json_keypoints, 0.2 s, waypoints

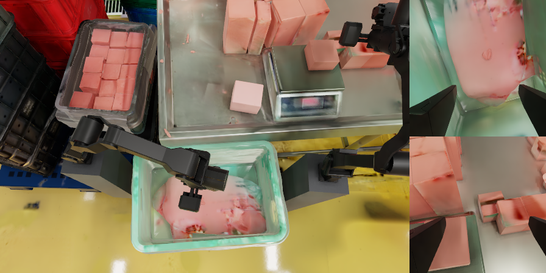R 355 -445 270, 77 -2 -64, -2 -100 0, 86. L -85 21 13, -2 -11 -99, -99 13 0, 63. Camera -246 -2 916, 35 1 -94, 7 -100 1
{"right": {"points": [262.6, -443.0, 347.1, 355.9, -391.9, 270.3, 353.4, -497.9, 270.0]}, "left": {"points": [-83.1, 34.0, 132.3, -126.2, 26.4, 13.1, -43.7, 15.3, 13.1]}}

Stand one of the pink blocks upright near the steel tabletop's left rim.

{"right": {"points": [262.5, -443.0, 347.1, 355.8, -391.9, 270.2, 353.4, -497.9, 270.1]}, "left": {"points": [-43.3, 63.0, 181.2, -96.4, 49.9, 62.0, 9.6, 49.4, 62.0]}}
